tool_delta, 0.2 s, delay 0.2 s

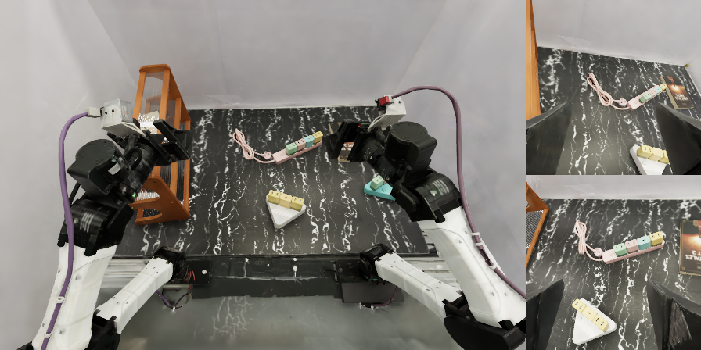R 194 485 396, -30 25 92, 94 25 24, 88. L -226 427 367, 18 9 98, 93 -34 -14, 88. Camera 845, -2 86 51, 100 3 0

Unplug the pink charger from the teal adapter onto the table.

R493517513491494504455 L492522531490493515447
